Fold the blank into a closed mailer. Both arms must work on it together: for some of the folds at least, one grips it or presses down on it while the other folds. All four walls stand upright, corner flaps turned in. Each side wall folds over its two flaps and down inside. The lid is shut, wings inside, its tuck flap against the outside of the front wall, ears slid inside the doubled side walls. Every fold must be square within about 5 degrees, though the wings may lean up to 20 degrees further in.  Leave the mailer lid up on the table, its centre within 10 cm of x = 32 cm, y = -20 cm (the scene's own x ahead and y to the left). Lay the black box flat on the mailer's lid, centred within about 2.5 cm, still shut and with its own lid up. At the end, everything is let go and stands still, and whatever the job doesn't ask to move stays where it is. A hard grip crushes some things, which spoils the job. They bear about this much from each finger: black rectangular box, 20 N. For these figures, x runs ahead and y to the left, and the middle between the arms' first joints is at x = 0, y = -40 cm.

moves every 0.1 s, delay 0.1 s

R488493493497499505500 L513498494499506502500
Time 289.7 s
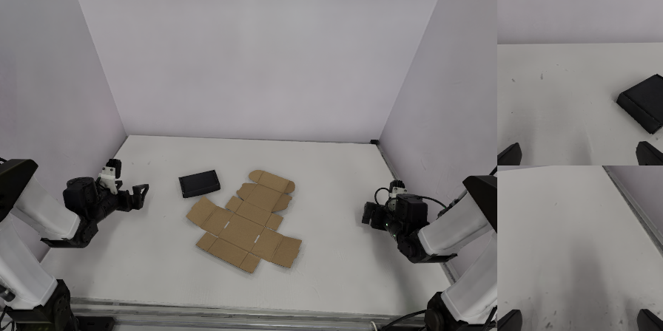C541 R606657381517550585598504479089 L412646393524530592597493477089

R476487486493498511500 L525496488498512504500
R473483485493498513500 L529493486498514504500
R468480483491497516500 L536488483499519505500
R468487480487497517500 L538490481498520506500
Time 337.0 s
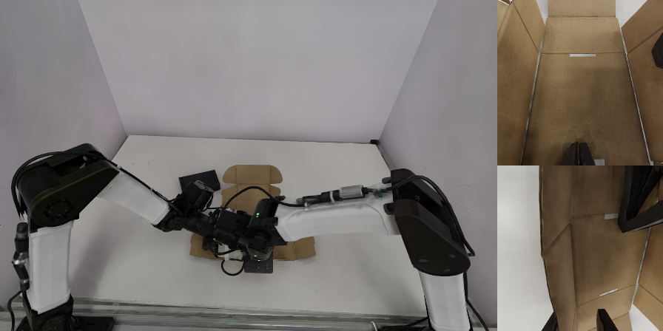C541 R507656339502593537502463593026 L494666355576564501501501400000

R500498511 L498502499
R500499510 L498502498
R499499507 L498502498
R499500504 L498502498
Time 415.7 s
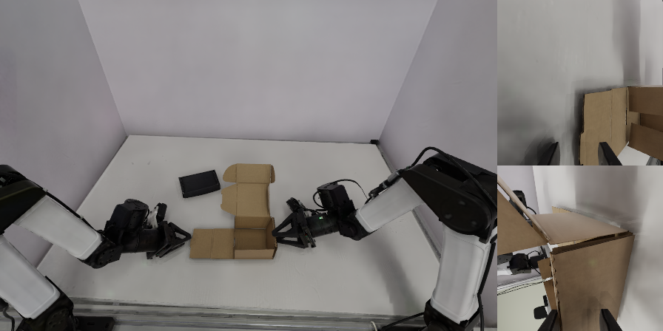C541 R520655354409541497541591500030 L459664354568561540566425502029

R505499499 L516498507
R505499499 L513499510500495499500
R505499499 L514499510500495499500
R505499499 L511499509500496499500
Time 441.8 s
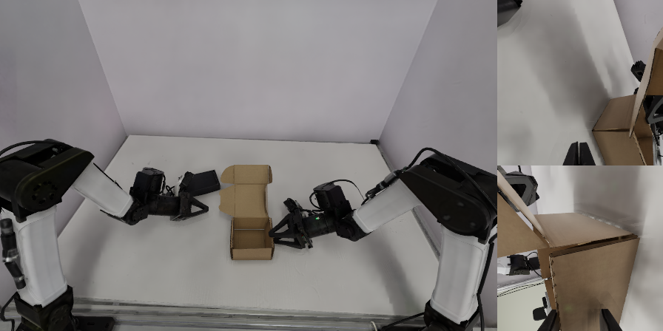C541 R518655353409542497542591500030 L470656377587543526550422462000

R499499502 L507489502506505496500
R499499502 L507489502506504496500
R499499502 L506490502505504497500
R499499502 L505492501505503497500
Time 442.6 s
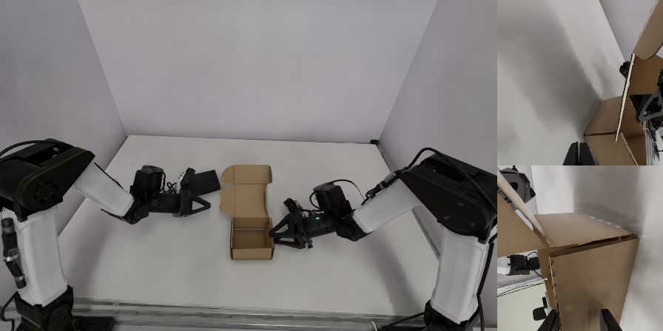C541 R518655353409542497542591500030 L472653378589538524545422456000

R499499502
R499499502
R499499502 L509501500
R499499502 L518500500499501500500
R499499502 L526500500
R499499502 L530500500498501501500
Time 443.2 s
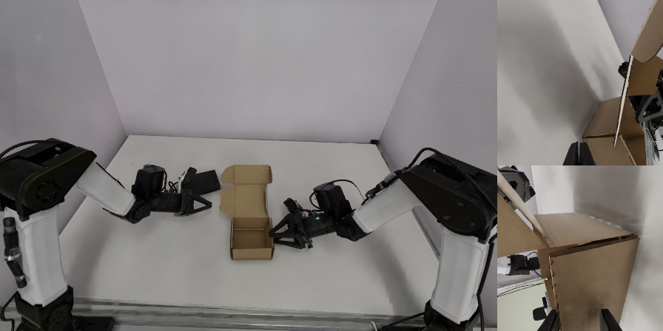C541 R518655353409542497542591500030 L475653378590537522543422454000

R499499502 L522494496
R499499502 L512488493497498501500
R499499502 L504485489497496502500
R499499502 L502478487497496501500
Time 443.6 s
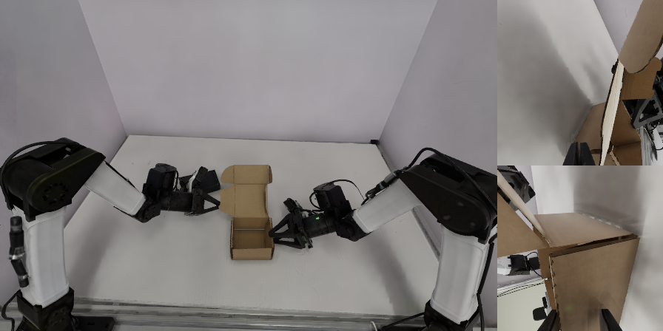C541 R518655353409542497542591500030 L481652377591537520543422454000

R499499502 L507473484498497501500
R499499502 L511476481497497501500
R499499502 L512487483495497503500
R499499502 L511494486495497503500
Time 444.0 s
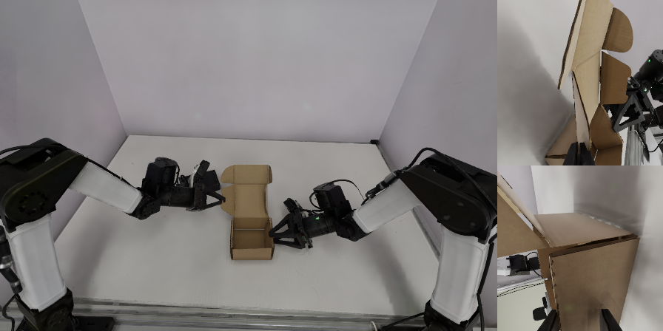C541 R518655353409542497542591500030 L485642373591535521541423451000

R499499502 L507498492495496503500
R499499502 L506496496497496502500
R499499502 L507493498498496501500
R499499502 L509492499499497501500
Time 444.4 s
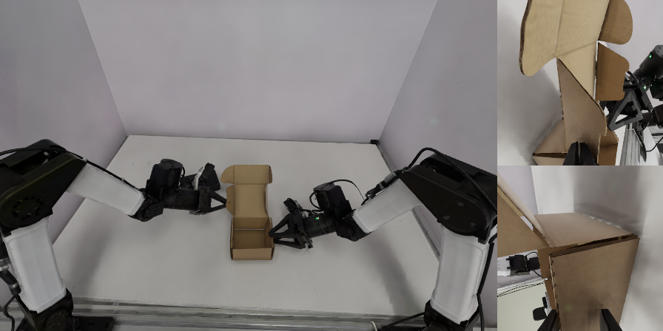C541 R518655353409542497542591500030 L487644371590538520543422454000

R499499502 L510491500499497500500
R499499502 L508492500499497500500
R499499502 L505495500499497501500
R499499502 L503496500499497501500
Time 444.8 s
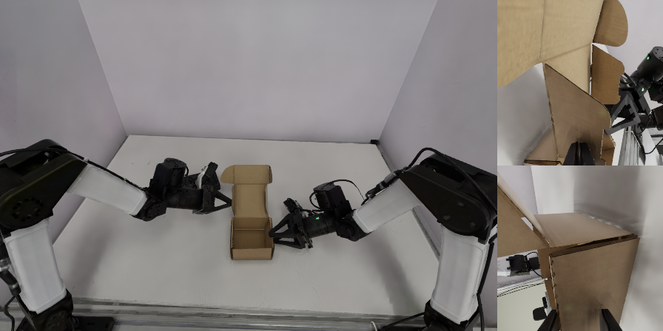C541 R518655353409542497542591500030 L490642371590538521543422454000

R499499502 L502496500499497501500
R499499502 L501497500
R499499502 L501497500
R499499502 L501496499
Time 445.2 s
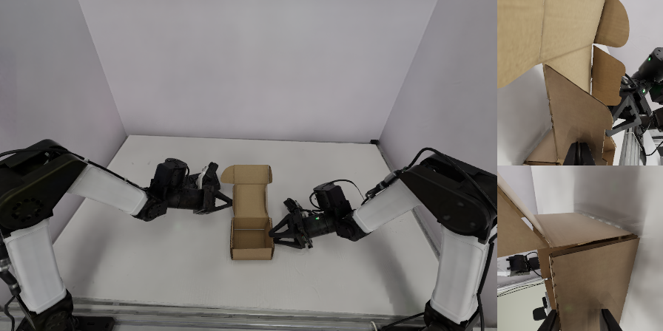C541 R518655353409542497542591500030 L490643371590539521544422455000

R499499502 L501495500
R499499502 L501494500
R499499502 L500493501
R499499502 L500495501
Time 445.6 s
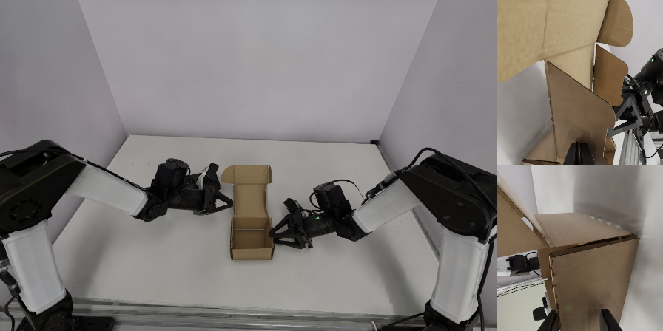C541 R518655353409542497542591500030 L490642371589539523545422456000

R499499502 L500498500
R499499502
R499499502
R499499502
R499499502 L503501500
R499499502 L506501500
R499499502 L506500500
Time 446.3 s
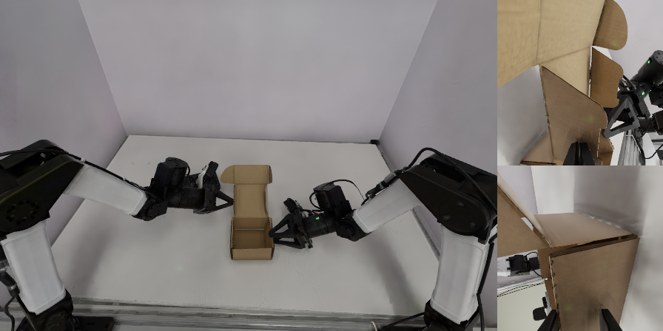C541 R518655353409542497542591500030 L491641371589539523545422456000

R499499502 L505501500
R499499502 L502504500
R499499502 L500505501
R499499502 L500505501
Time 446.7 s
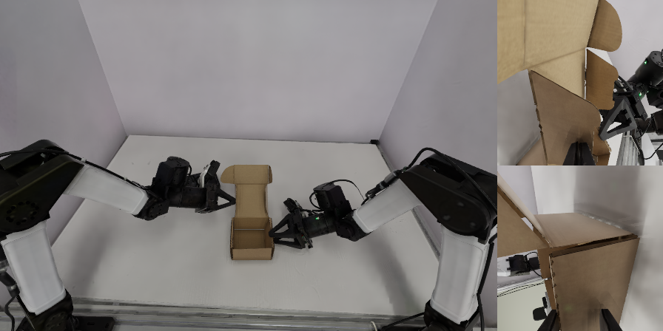C541 R518655353409542497542591500030 L492640371589538523545422455000

R499499502 L500505501
R499499502 L500505501
R499499502 L500505500
R499499502 L501504500
R499499502 L500504500
R499499502 L500503500
R499499502
R499499502
R499499502
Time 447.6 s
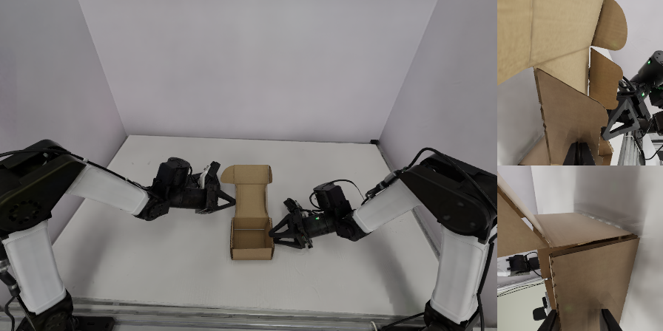C541 R518655353409542497542591500030 L492641371589539523545422456000

R499499502
R499499502 L486500502
R499499502 L471500503501500500500
R499499502 L458500503502500500500
R499499502 L447501502503500500500
R499499502 L453495510504502498500
R499499502 L464491517505505496500
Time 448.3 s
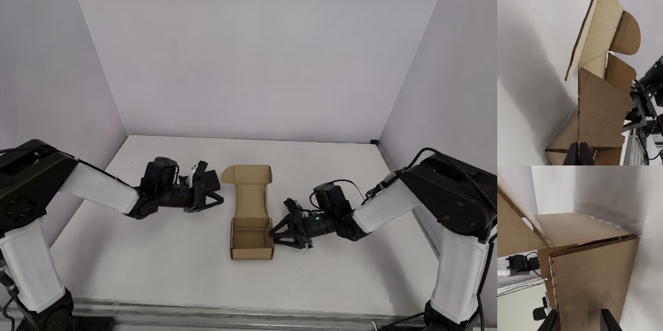C541 R518655353409542497542591500030 L479643376588539527547423457000

R499499502 L471492523504507495500
R499499502 L481493519503508495500
R499499502 L490497517501507497500
R499499502 L496499512499506499500
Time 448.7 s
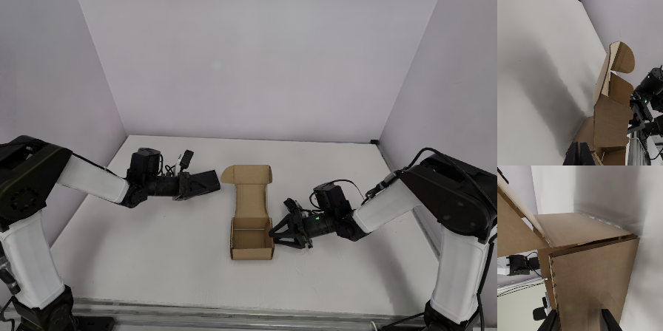C541 R518655353409542497542591500030 L472640385591533527542423453000

R499499502 L499498512498505500500
R499499502 L497499512498504500500
R499499502 L495501510497503500500
R499499502 L494504507497502501500
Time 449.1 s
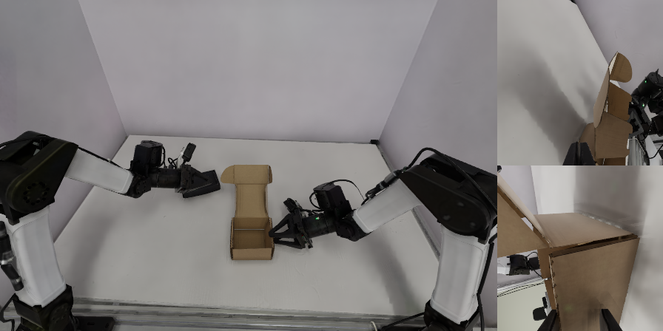C541 R518655353409542497542591500030 L474638390592532524540423450000

R499499502 L494504505497502501500
R499499502 L495503505497502501500
R499499502 L495502506
R499499502 L495503506
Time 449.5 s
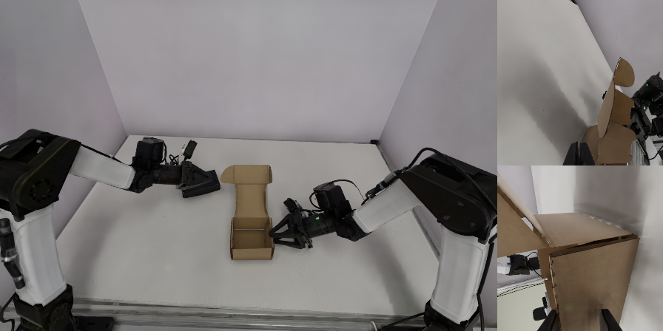C541 R518655353409542497542591500030 L474637393592532524540423451000

R499499502 L494503503
R499499502 L493504500
R499499502 L493504498
R499499502 L494504498
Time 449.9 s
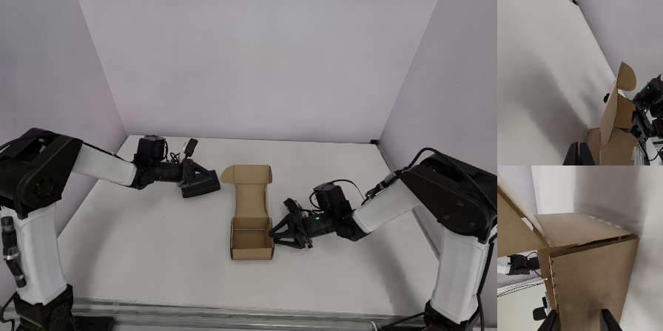C541 R518655353409542497542591500030 L474637394592533523540423451000

R499499502 L494503498
R499499502 L494503498
R499499502 L495503499
R499499502 L497502499
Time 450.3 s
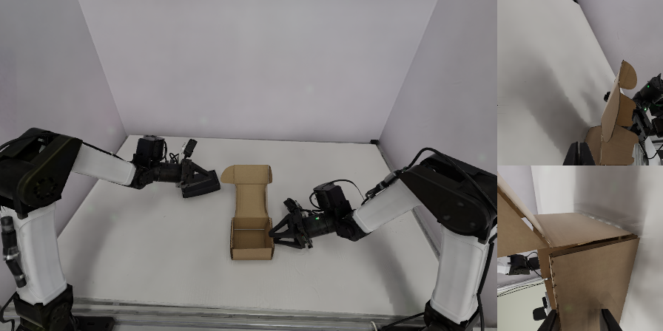C541 R518655353409542497542591500030 L472638394592533522540422452000

R499499502
R499499502
R499499502
R499499502
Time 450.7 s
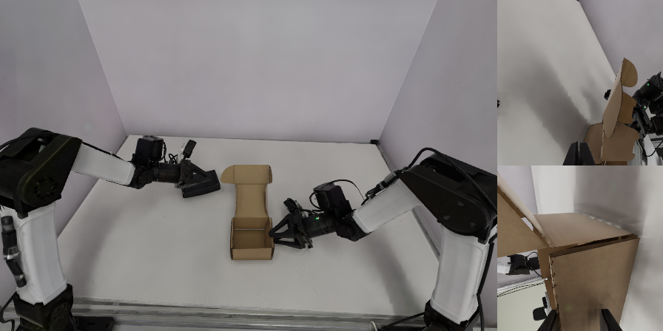C541 R518655353409542497542591500030 L472638394592534521540422452000

R499499502
R499499502 L515500501
R499499502 L529500502499499500500
R499499502 L529500502
R499499502 L526491493
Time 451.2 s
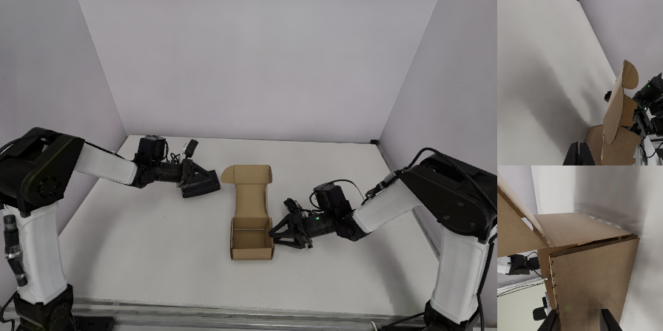C541 R518655353409542497542591500030 L477639394592534520539421452000

R499499502 L516482486
R499499502 L513477486500497499500
R499499502 L514473483501497499500
R499499502 L514477484
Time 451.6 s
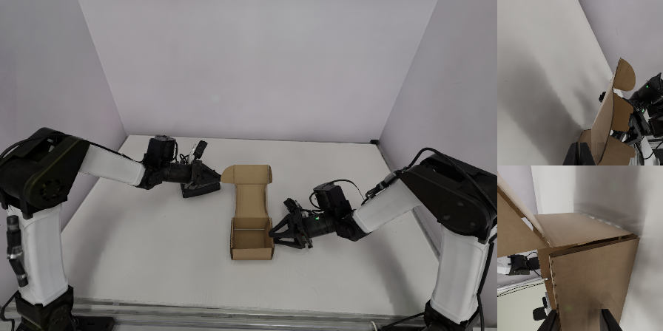C541 R518655353409542497542591500030 L482635392592534520539421453000

R499499502 L512486486
R499499502 L509493489499497501500
R499499502 L507494491499496501500
R499499502 L506494492499497501500
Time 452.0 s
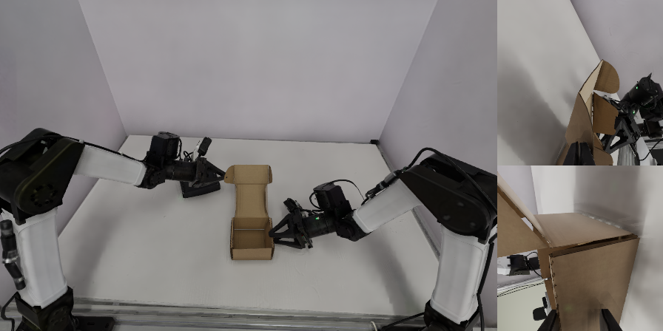C541 R518655353409542497542591500030 L485633389592533520539421452000

R499499502 L504493492
R499499502 L501493494
R499499502 L500492495
R499499502 L501491495
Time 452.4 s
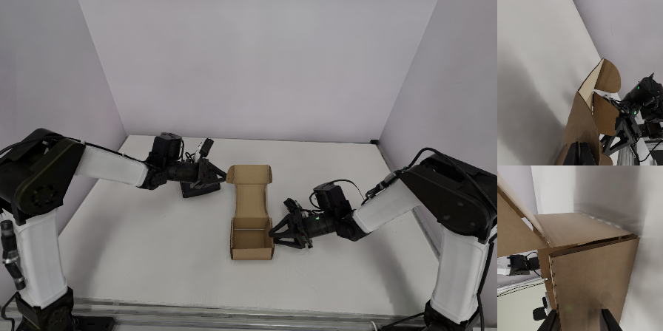C541 R518655353409542497542591500030 L486634389592534520539421453000

R499499502 L501491495
R499499502 L501492495
R499499502 L500496495
R499499502 L499501497
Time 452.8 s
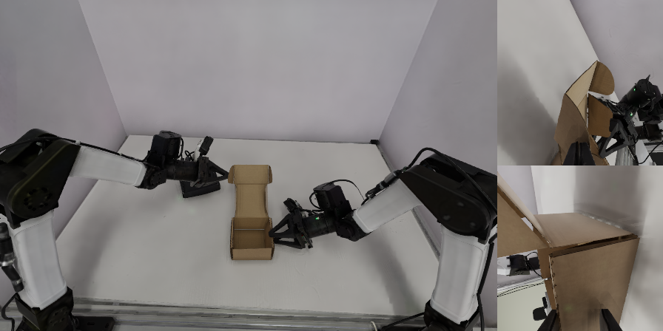C541 R518655353409542497542591500030 L487630388592534521540421453000

R499499502 L499504499
R499499502 L500503500
R499499502
R499499502
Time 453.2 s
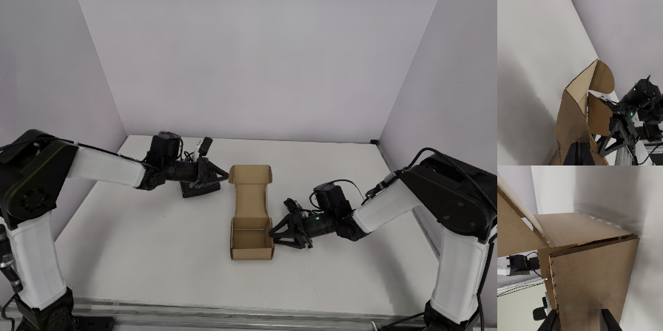C541 R518655353409542497542591500030 L486631387591534522541421454000

R499499502501500500512 L486506498501501498500
R499499502501500500512 L472510497501502497500
R498498502501500500508 L466511495501503496500
R497493502505504496500 L473506502511506495500
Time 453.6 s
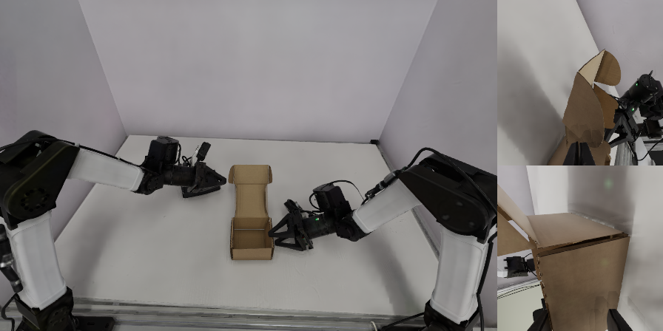C541 R518657353410543497543590498042 L481637385591536520541419458000

R497491502508508491500 L486501505521510493500
R497489502511512486500 L497503504528514493500
R499488502512514484500 L499514504529516493500
R500486504513515485500 L497523504528515495500
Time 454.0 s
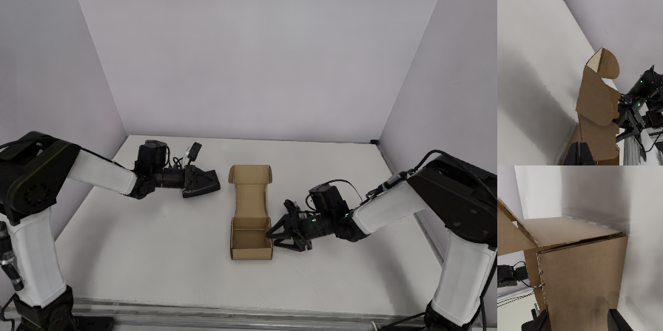C541 R517657352417556506556583499043 L478637387595526518532427440000

R500483506514515486500 L495523504528515495500
R500480508515516487500 L495519504530515494500
R499478509516516487500 L496516505531516494500
R498479512516514487500 L496516507532516493500
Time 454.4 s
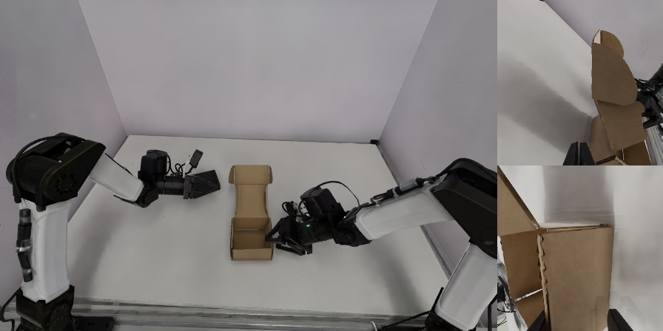C541 R518658350432570522571570499043 L477646387597520511521440423000

R497479516516512487500 L497513509532515493500
R495476519514509494500 L497506508526512494500
R494475519515508494500 L496502505518508496500
R493476517516507493500 L496498504512505497500
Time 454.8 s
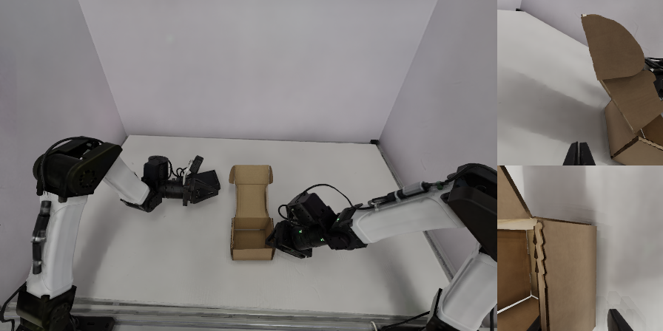C541 R519659351448579532583556499043 L477649388599514504510458410000

R490476516517506491500 L497499505508503498500
R489477516517506490500 L496500506505502498500
R490480518517507489500 L496501506504501499500
R492482518517507489500 L496503506
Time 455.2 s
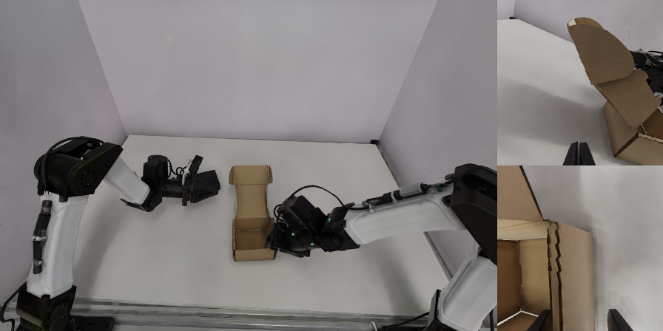C541 R519659351464583543592540500043 L477648388599512503507463407000

R492483517516506487500 L497504503
R491484517514504486500 L499504501
R491485516513503485500 L500502500
R492486515512502484500
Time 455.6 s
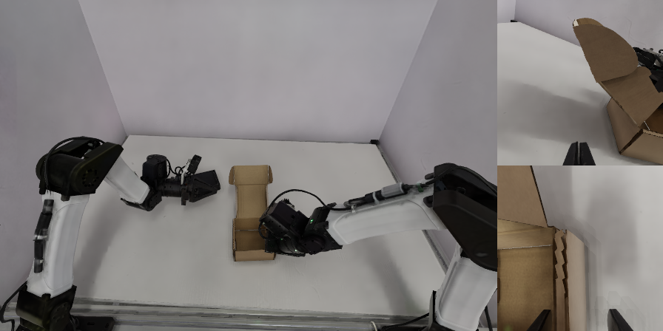C541 R519660353482584552598520501043 L476649389599512503507465407000

R494487513511501483488
R494488513510500482488
R494489512509500489492
R495491511507500495500
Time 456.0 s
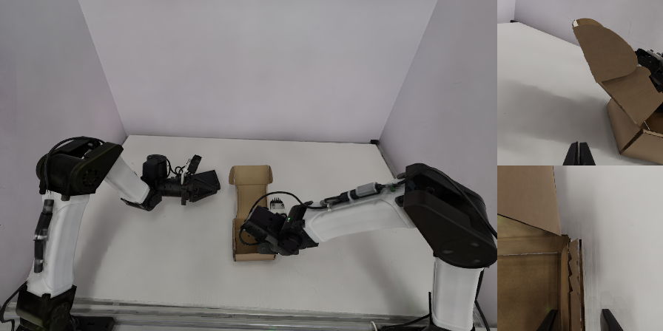C541 R519661355500583556600499501031 L476649389599512503507465407000

R495490509506500500500
R492489508504499503500
R490489507504499504489
R489488507504499505489
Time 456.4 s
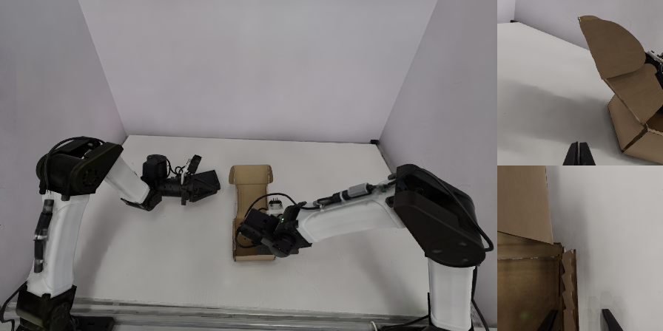C541 R520661355504582558600495500027 L476649389599512503507465407000

R488488507504499505493
R488488507504499506500
R487488507504499506500
R488488507504499506500
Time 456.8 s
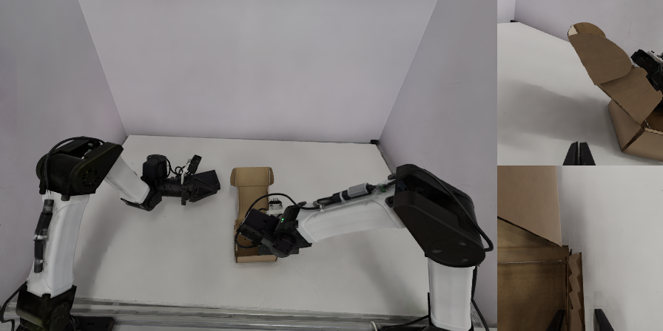C541 R520661356504581558600494501021 L476649389599512503507465407000

R489489506503500506492
R492491504502500504492
R495493502501500503494
R498494501
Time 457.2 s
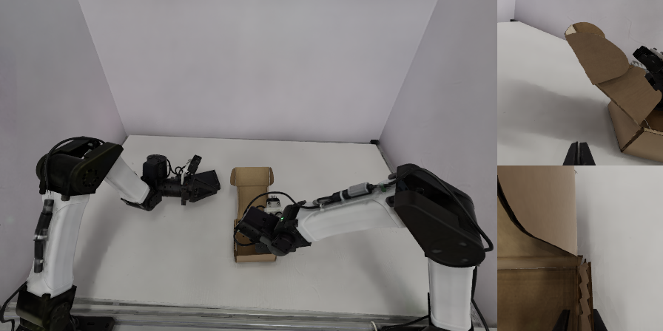C541 R518660357501580560600498501013 L476649389599512502507464407000

R500496500
R500496500
R501497500
R501498500
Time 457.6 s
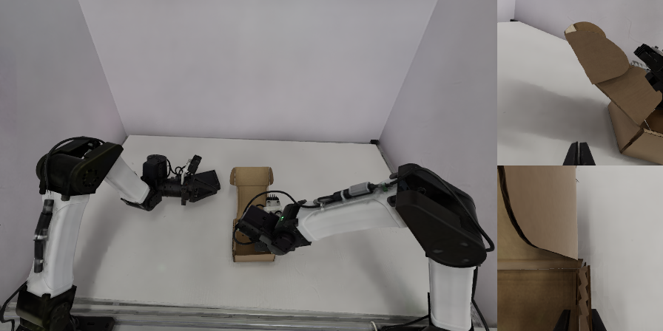C541 R517659357500580560600499501012 L476649389599512502507464407000

hold
hold
R501502499
R501502499
R501502499
R501502499
R501502499
R501502499
R501502499
R501502499
R501502499
R501502499
R501502499
R501502499
R501502499
R501502499
R501501499
R501502499
R501501499
R501502499
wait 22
R500500500500500500495
R500500500500500500495
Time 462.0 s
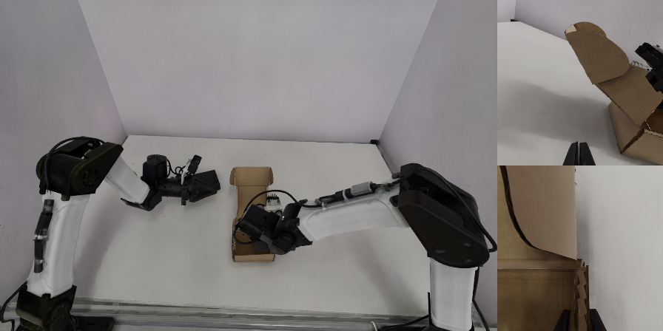C541 R517658357500580560600499501010 L476649389599512503507464407000

hold
hold
hold
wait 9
R500500500500500500536
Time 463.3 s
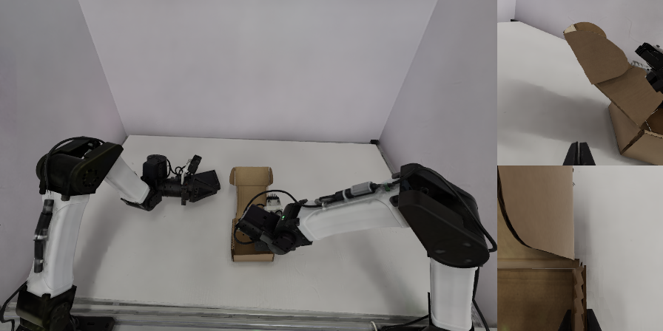C541 R517658357500580560600499501007 L476649389599512503507464407000

R500500500500500500536
R500500500500500500523
hold
hold
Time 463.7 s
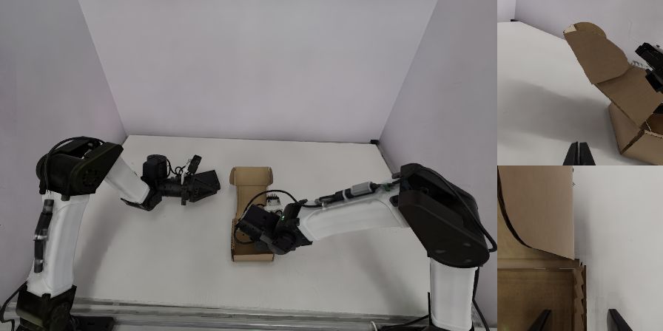C541 R517658357500580560600499501042 L476649389599512503507464407000

hold
R500496497
R500492494
R499490493499500507500
R498488493498500515500
R496485495497500522500
R490480499497500528500
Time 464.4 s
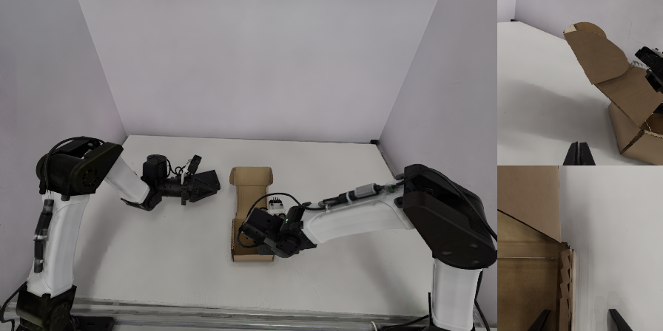C541 R520660353497582557600502503042 L476649389599512503507464407000

R485477503497501531500
R485479504497501532500
R485480504495499531500
R484481503493497530500
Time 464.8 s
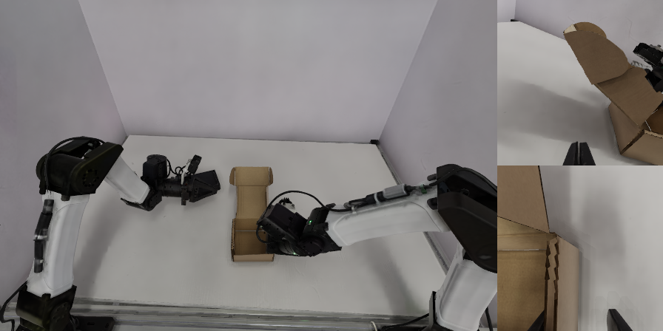C541 R521658352478582553597525502042 L476649389599512503507464407000

R483480504492496529500
R482480503492495529500
R482480501492493529488
R483479500492493529488
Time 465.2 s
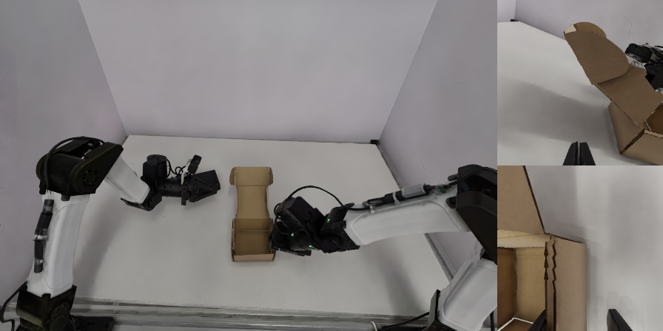C541 R520657352460581544590544500038 L476649389599512503507464407000

R484478500491493528492 L510501498499500500500
R484479500491492528500 L519502497
R485480500491490527500 L527503496
R486480501492487527500 L533503495499501499500
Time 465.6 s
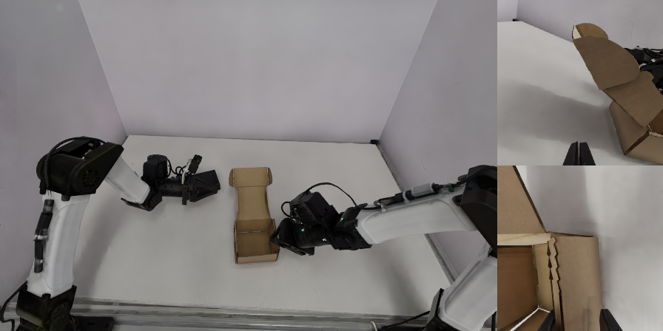C541 R520657351443575533579561498030 L479649389599512503508464407000

R487481501492485527500 L535505496
R487482500493484526500 L534508499
R486485499496486521500 L524509501
R487487496497486519500 L522508501
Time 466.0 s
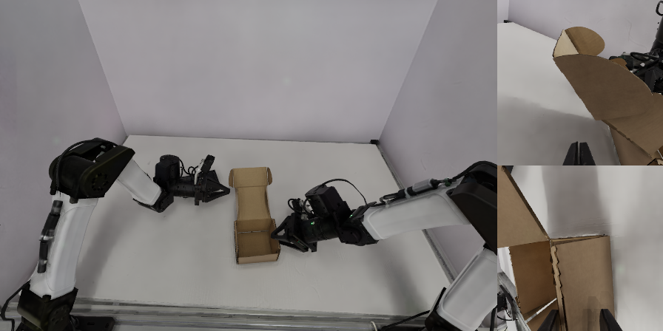C541 R520655352427565520566575495030 L489648388599511502506464407000

R488486497498486517500 L520508501
R491487499498487517500 L521508500
R493488501499489515500 L520509499
R493488500498487517500 L514509498
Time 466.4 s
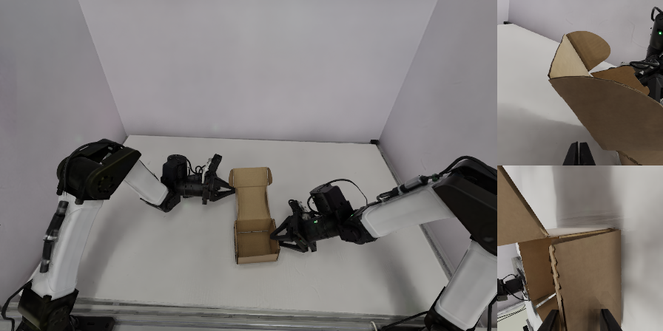C541 R519655352419558510558582495030 L493648389599511503506464407000

R493487499497485520500 L508510499
R494488500498487517500 L504510499
R493486500501490514500 L504510499
R493489501503493509500 L504510499
